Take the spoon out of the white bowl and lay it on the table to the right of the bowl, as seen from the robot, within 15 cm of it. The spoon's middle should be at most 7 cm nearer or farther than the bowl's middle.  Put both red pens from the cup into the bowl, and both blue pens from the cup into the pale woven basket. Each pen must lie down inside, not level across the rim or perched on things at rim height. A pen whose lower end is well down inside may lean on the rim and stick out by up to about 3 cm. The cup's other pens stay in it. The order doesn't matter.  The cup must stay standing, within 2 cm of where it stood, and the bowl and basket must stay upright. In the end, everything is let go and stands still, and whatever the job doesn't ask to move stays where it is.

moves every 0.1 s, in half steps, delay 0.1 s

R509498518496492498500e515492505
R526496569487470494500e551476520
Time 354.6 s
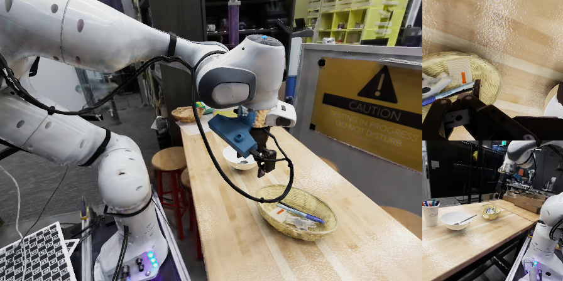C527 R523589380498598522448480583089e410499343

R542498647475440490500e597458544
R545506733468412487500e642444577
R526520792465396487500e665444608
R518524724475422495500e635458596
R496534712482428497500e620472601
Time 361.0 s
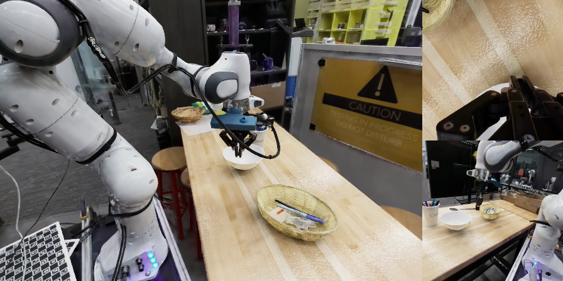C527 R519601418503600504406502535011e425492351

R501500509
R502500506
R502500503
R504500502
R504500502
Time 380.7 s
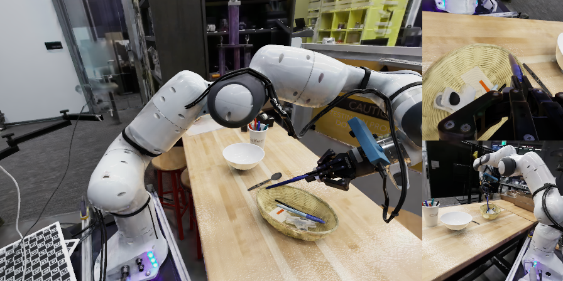C527 R564598376420553527513472595008e511533367

R520544490514500500493
R517540494515500497493
R517534496514500496493
R516530499516500495493
R516528499515500493493
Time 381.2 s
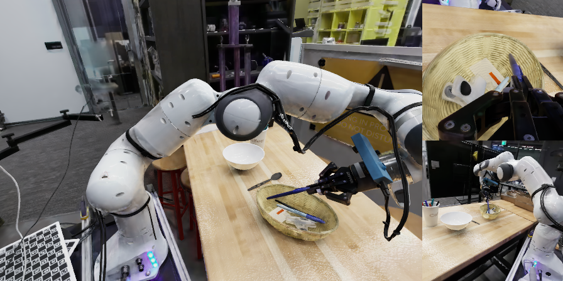C527 R565606373418551527514472595008e514540366

R517526501515500493493
R517528501513500491493
R518528503513500491493
R518528503513502491493
R518528503513502491493
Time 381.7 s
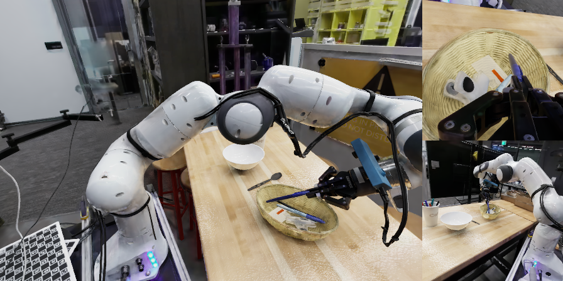C527 R565609373418550527514472595008e515541366

R517524504513502491514
R517520504513500491513
R518514505513500491513
R518512505513502491500
R518512505513502491500
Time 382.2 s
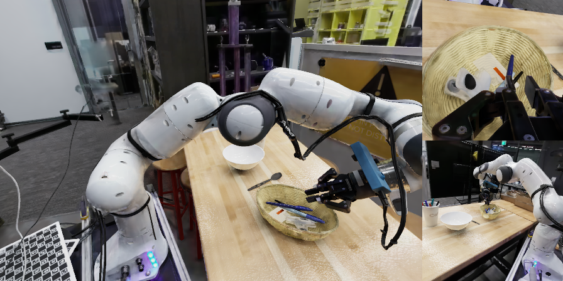C527 R565611372418550527514472595021e515542366

R518512505513502491500
R515510505512502492500
R510506505508502495500
R506504506505502497500
R503502505
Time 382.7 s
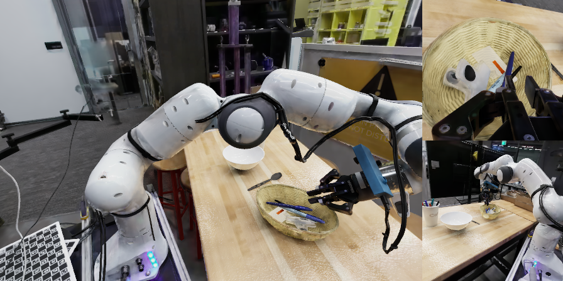C527 R566613373420551530513467593021e515543364

hold
hold
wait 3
R503464512501498497500
R507426526501496497500
R496418550504488488500
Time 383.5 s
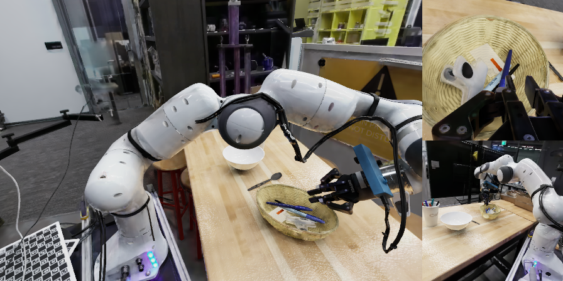C527 R567613373420552531513465593021e515543364

R482420571505480482500
R469436577506478480500
R457452580507472474500
R445462573509468470500
R445474547506474477500
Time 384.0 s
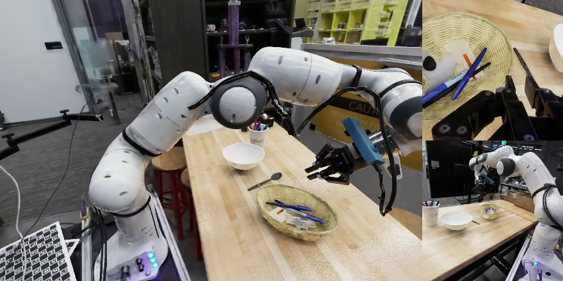C527 R569601388425561524497460591021e510532371

R438474545508472476500
R438476545510470472500
R437478550512466466500
R434476557509462463500
R431476556511460462500
